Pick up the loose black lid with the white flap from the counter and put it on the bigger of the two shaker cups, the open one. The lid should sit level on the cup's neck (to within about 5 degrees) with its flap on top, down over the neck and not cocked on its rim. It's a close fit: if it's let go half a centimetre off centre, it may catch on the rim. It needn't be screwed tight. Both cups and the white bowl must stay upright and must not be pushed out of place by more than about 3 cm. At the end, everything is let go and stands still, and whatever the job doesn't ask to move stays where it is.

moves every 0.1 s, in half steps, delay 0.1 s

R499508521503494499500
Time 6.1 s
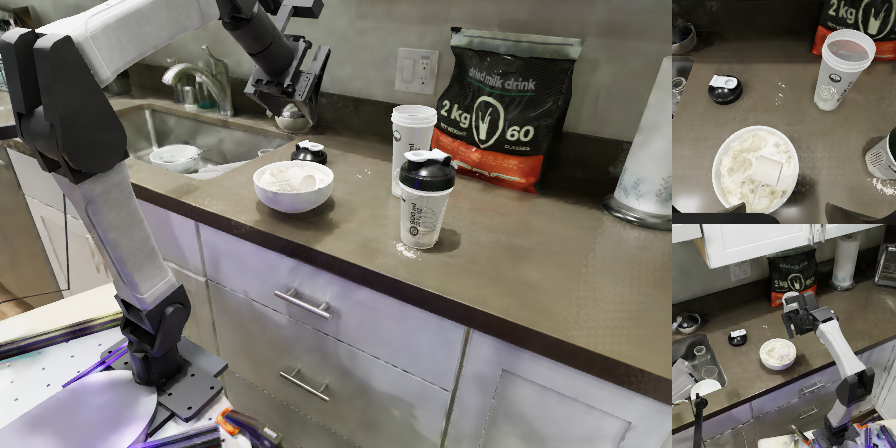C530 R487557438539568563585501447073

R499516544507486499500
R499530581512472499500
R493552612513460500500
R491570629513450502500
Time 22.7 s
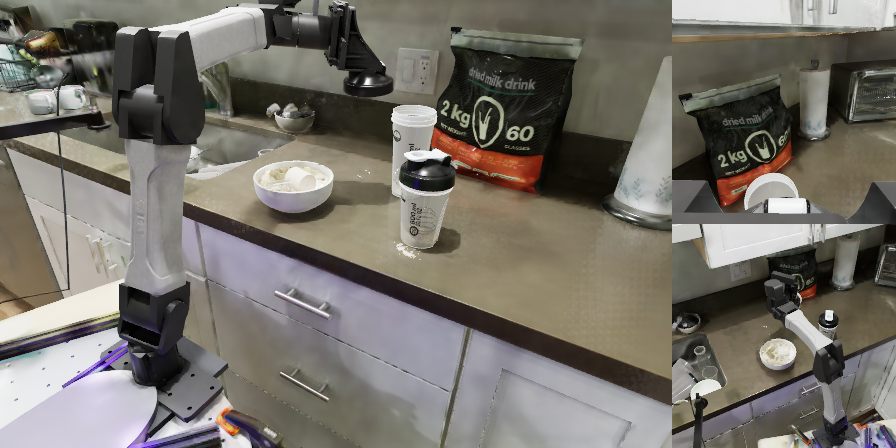C530 R524539464598510515514505401040

R495528506489500504490
R497516501495500502490
R499506497
hold
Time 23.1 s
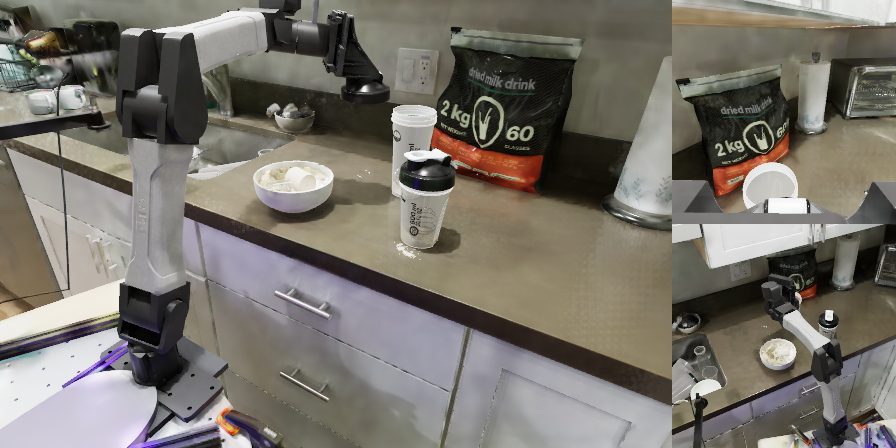C530 R523543465598513514514501401040

hold
R519504507
R536504513
R561506525503500499490
R577502533505498498490
R592498531506498496490
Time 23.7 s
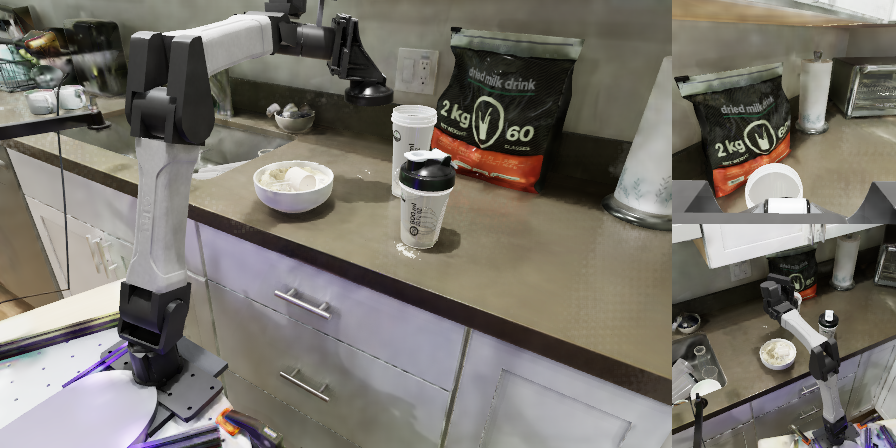C530 R526545468598513513513501401040

R592492531509496495490
R582488533507494495490
R571488532507492495490
R558490528504490495490
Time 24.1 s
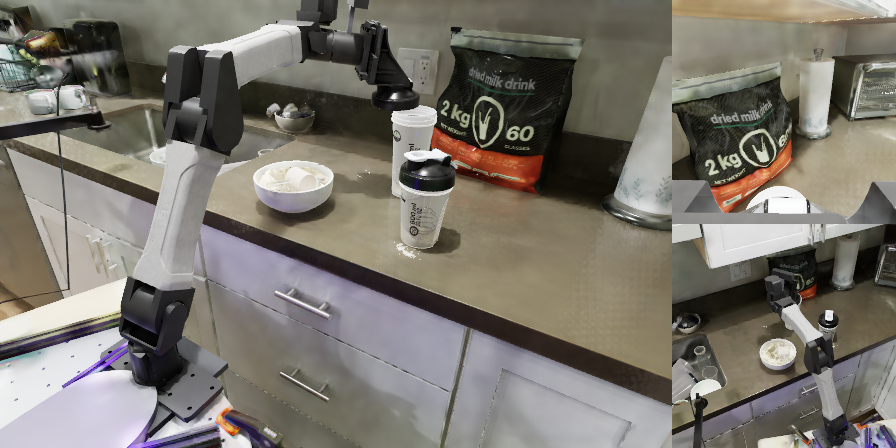C530 R540548472599512511510503401040

R550494522502490496490
R539498516501492498490
R532502511499494497490
R523508507498494499490
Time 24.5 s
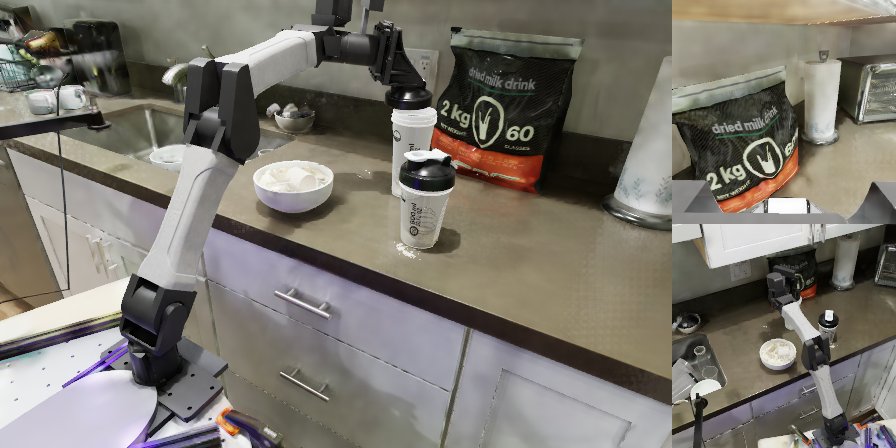C530 R546548476599511512511505401040

R518512504496494500490
R516512503497494501490
R516516503497494501490
R516520503495494502490
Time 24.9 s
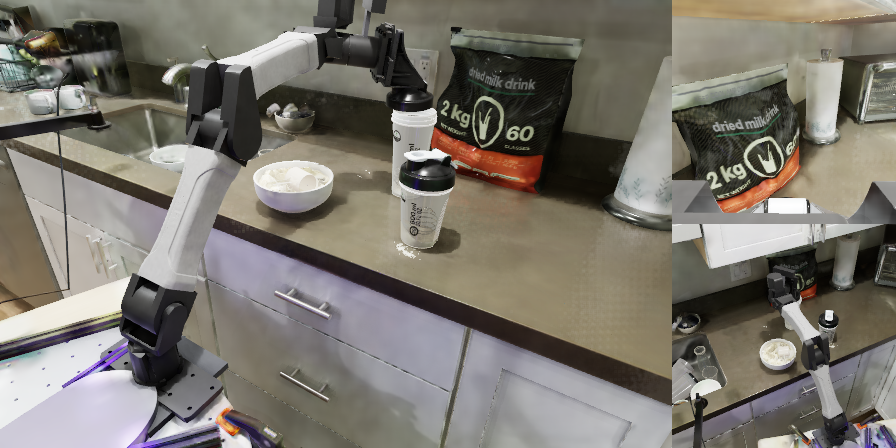C530 R546549476599511512512505401040

R519524502495496502490
R517520502
R519524502496496503490
R519528502496496503490
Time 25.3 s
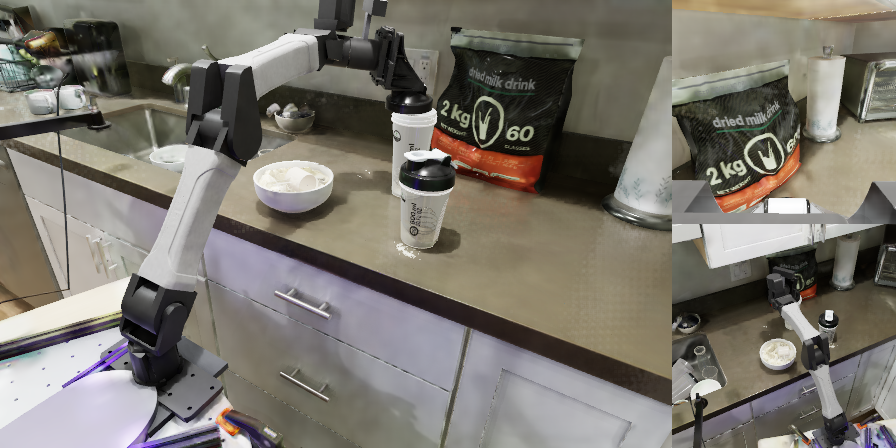C530 R546551477598512513512504401040

R519526502496496503490
R518528504496496503490
R515532505496494503490
R514530507496494503490
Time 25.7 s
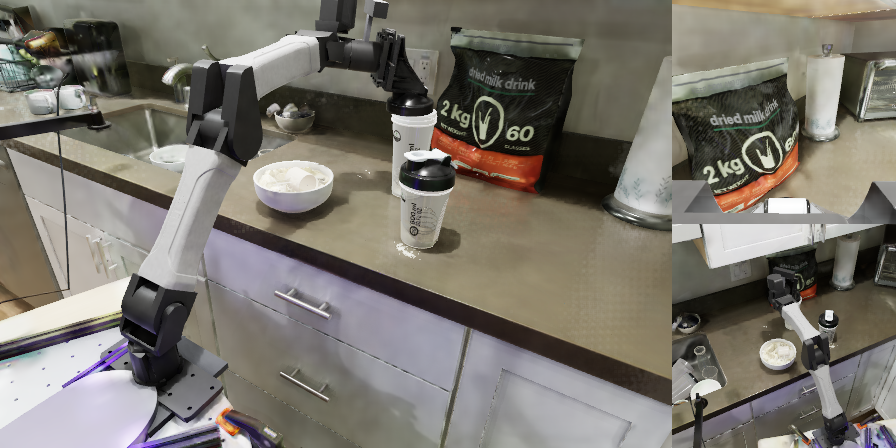C530 R547551476598512512512503401040

R513530504494494504490
R509528504493494505490
R507528508493494505490
R508528506493494505490
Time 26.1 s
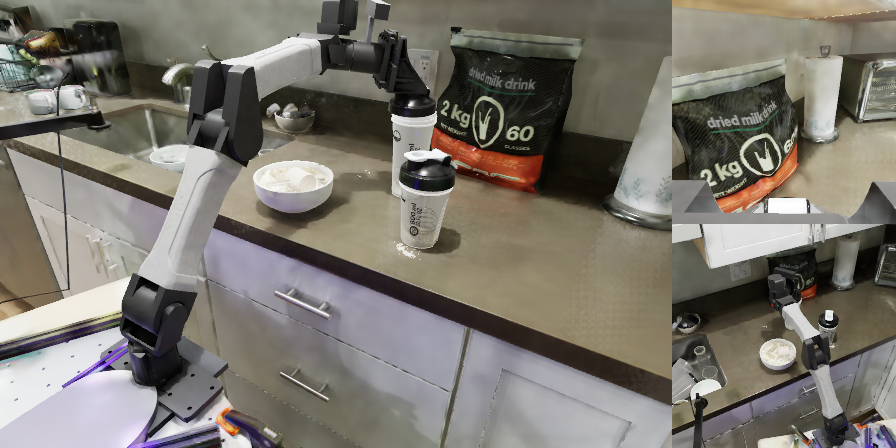C530 R548552476599512511511504401040

R506528505493494505490
R505528507493494505490
R505528507493494505490
R503526508494496504490
R501524507494496504490
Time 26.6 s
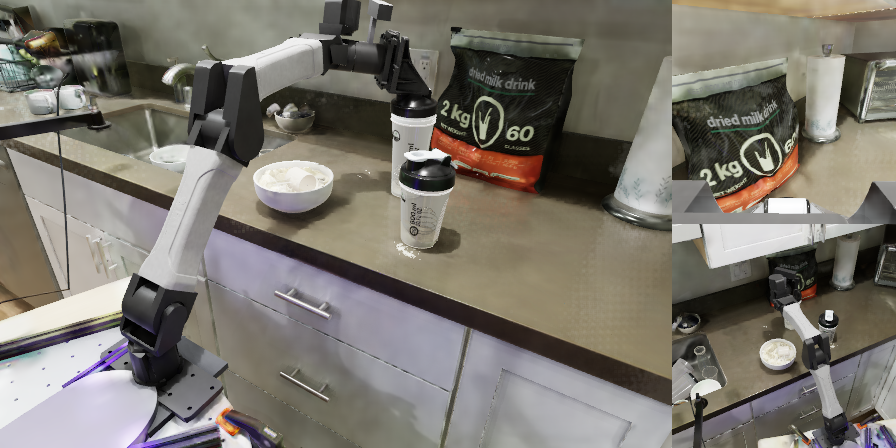C530 R549553476598513513513503401040

R501510503
hold
hold
R500500500502500501527
R500500500502500501527
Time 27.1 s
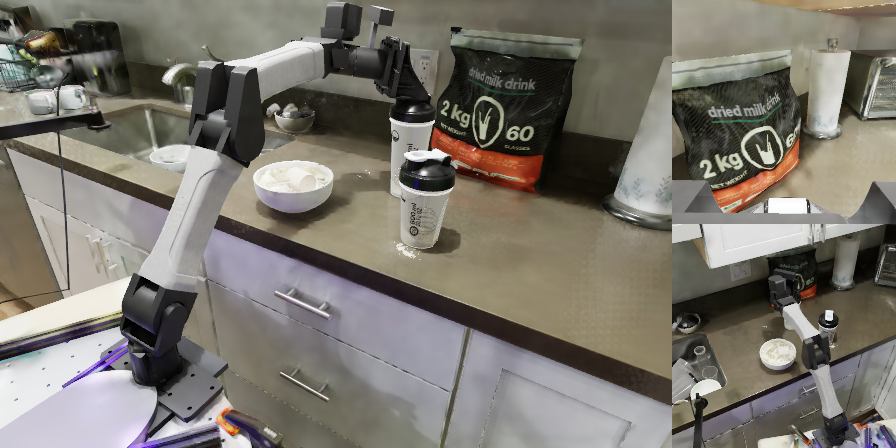C530 R549555477598514514514501401040

R500500500502500501526
R501496498503502499507
R500486496504504497500
R500480496506504496500
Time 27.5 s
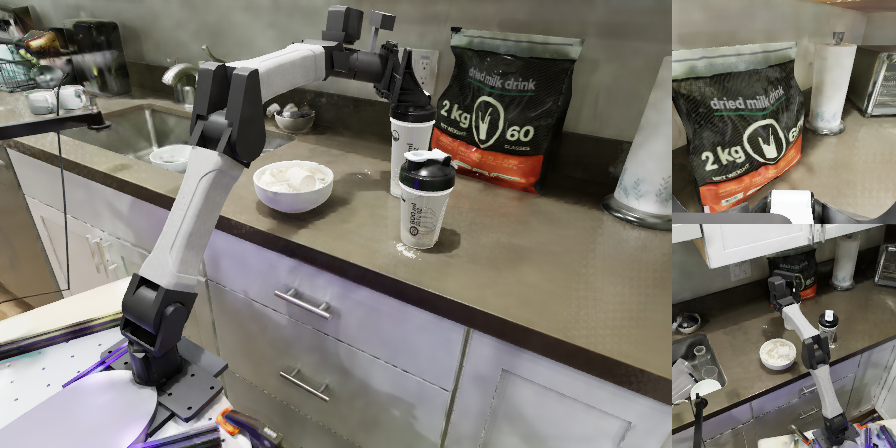C530 R549558477597516515516499401066

R500480496506504496500
R500480496504504495500
R500482496504504495500
R500474496506502496508
R501468494507502495508
R499456493508502493505
R499446493509502491500
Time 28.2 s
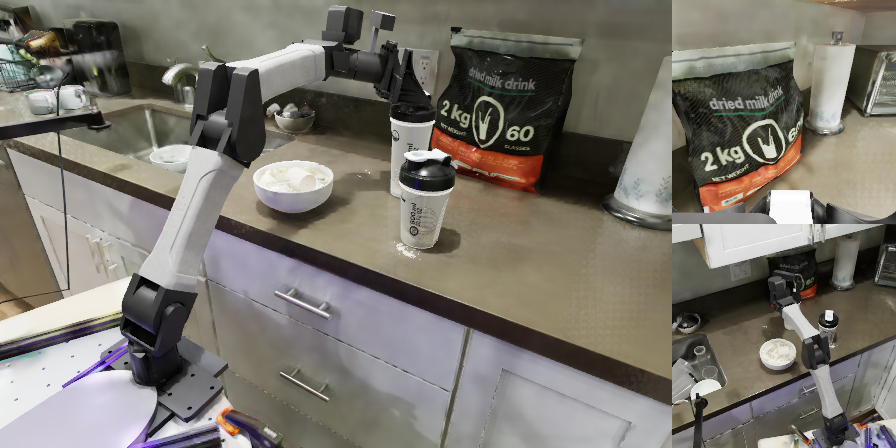C530 R549558477598516515515500401074

R497434492511502490500
R495428491512502488500
R490436489509502491500
R484446483505502494500
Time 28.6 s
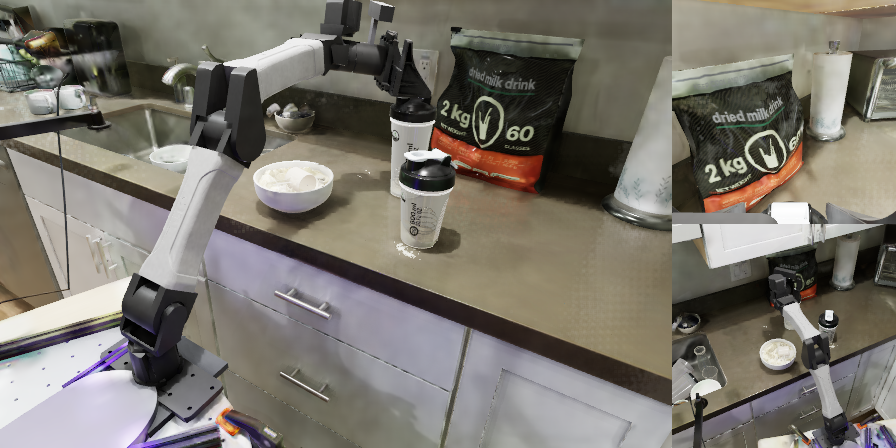C530 R549553477598513515515503401074

R474438476505502494500
R465428467503502495500
R451414459503502495500
R437404450503500495500
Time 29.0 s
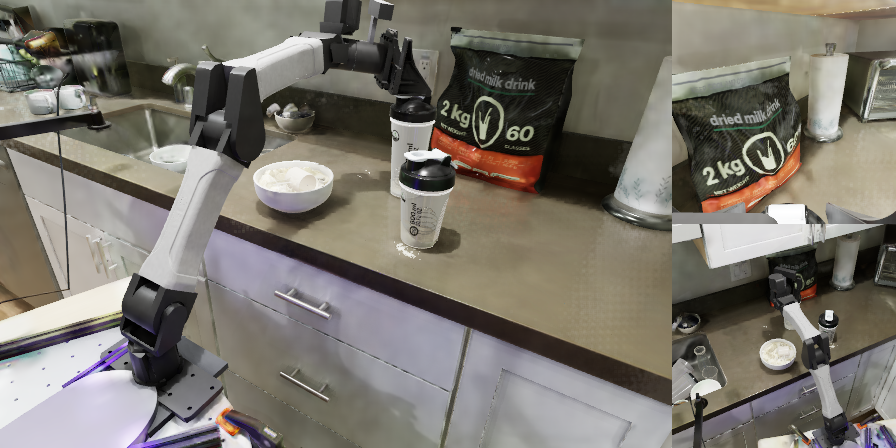C530 R548552476598513514513503401074

R432400447505500494500
R433410446504500495500
R452434457
R469460467
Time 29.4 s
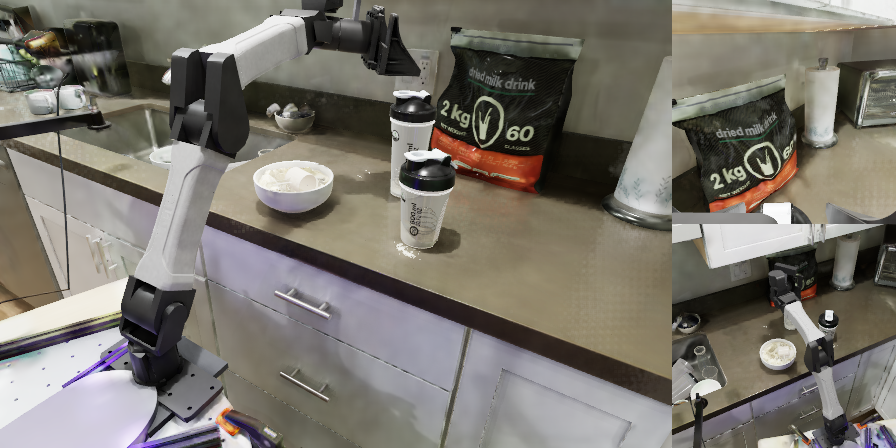C530 R541540471598510514514506401074

R481480480
R485490484
R485488484
R485486486
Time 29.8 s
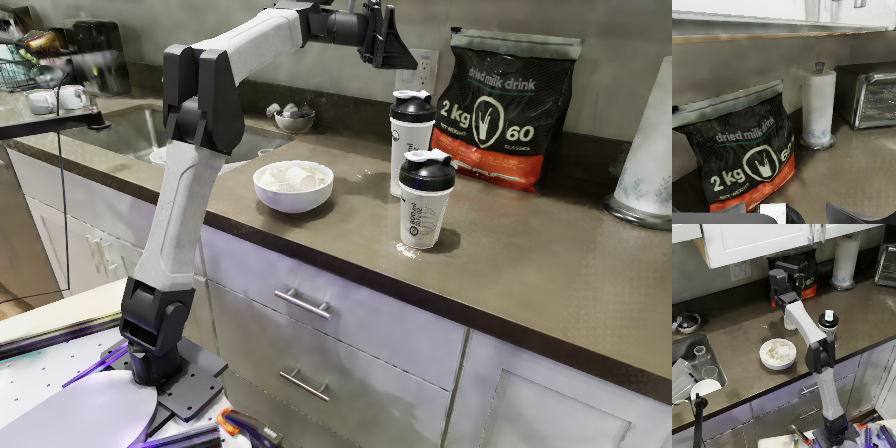C530 R539538470598510514514506401074

R486484487
R488478488
R491476491
R495484493
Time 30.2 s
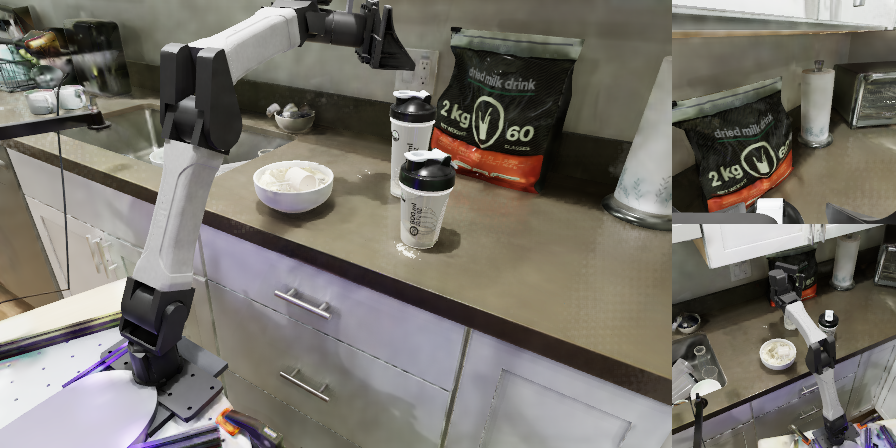C530 R538538469598511514514504401074

R498496499
R501504503
R502508505
R502508505
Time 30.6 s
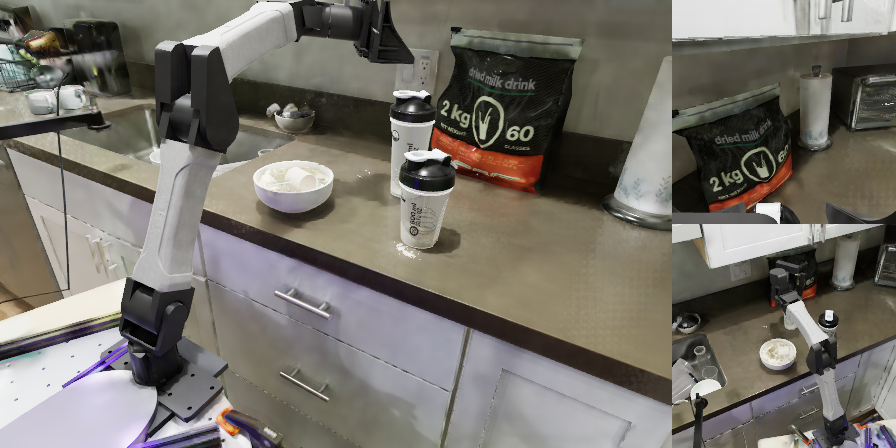C530 R537535467599510514513506401074

R504508506
R502508505
R502508505
R502508505
R503508504
R503508504
R503508504
R503506504
R503506504
R503506504
R503506504
R503506504
R503504504
R503504504
R503504504
R503504504
R503504504
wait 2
R500496500
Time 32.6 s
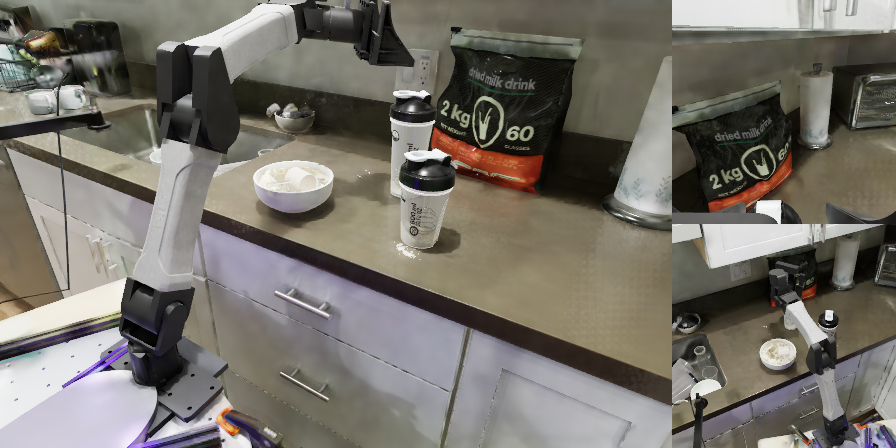C530 R538537468598510514513505401074

R500496500
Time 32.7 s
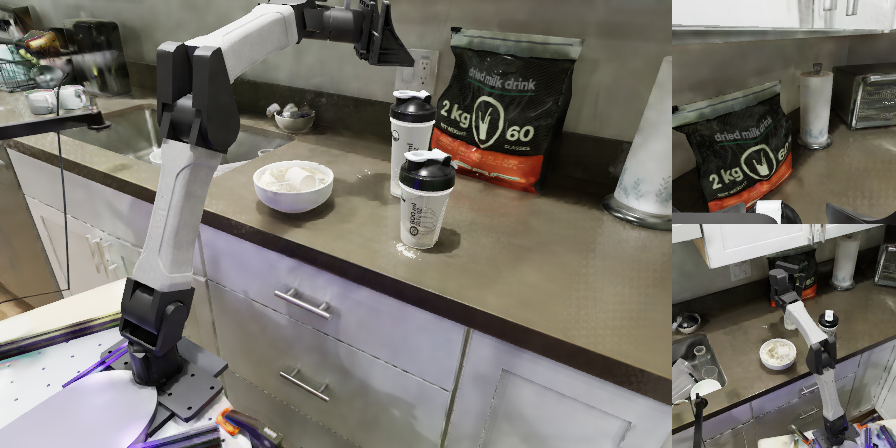C530 R538537468598510514513505401074

done
